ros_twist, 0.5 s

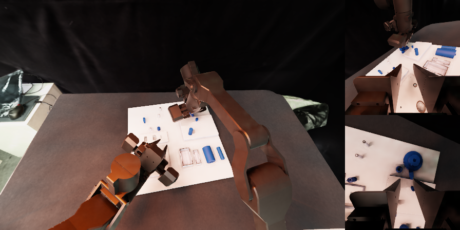R 535 -112 65, 33 2 -94, 35 -93 11, 27. L 367 6 109, 82 -46 -35, -57 -76 -33, 25. Camera 164 -24 556, 59 -2 -81, -2 -100 1

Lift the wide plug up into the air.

right_twist: {linear: {x: 0.012, y: -0.007, z: -0.006}, angular: {x: -0.11, y: -0.05, z: 0.16}}
right_gripper: {position: 0.027}
left_twist: {linear: {x: 0.000, y: 0.000, z: 0.000}, angular: {x: 0.00, y: 0.00, z: 0.00}}
left_gripper: {position: 0.026}
